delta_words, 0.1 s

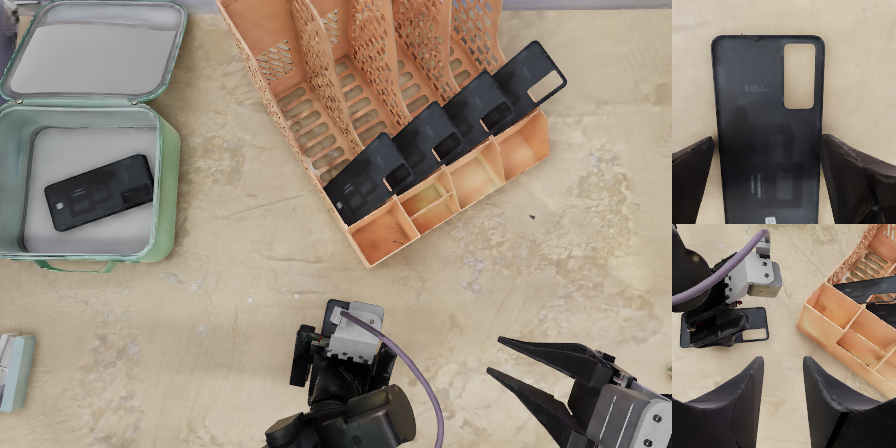R 157 479 -77, -90 24 36, 34 -11 93, 29. L -6 695 -99, 11 82 57, 98 0 -19, 76. Camera 713, -2 99 13, 100 2 0

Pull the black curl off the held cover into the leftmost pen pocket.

R right 0 tipaway 0 close 1 L left 9 up 16 near 10 tipnear 1 tipleft 2 close 16
